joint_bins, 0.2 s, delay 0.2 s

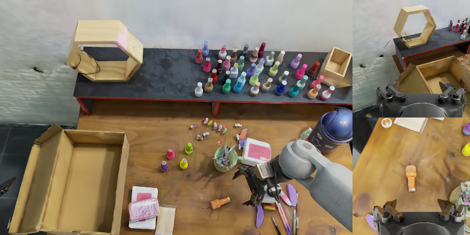R joints -26 19 -32 106 2 -11 -66, 328 -225 67, -10 34 -94, 95 31 2, 89. L joints 134 -48 -112 -124 -52 36 49, 299 439 362, 74 -32 -59, -40 -92 1, 89. Camera 109 -12 1076, 44 1 -90, 2 -100 0

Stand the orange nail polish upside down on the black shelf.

127 128 129 128 128 128 128 255 128 128 128 128 128 128 128 255
